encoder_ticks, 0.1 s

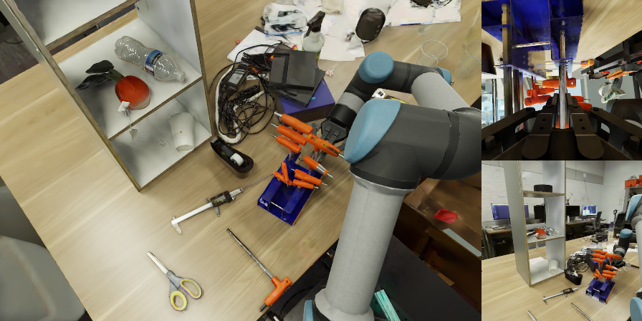R joints -234 -43 75 -53 -69 12, 452 -242 135, -23 92 -32, -97 -22 7, 9. Camera 214 228 1048, 36 -28 -89, -64 -76 -2
-612,1560,2904,1448,1263,2185,9

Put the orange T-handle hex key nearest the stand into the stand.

-613,1565,2906,1441,1261,2184,0
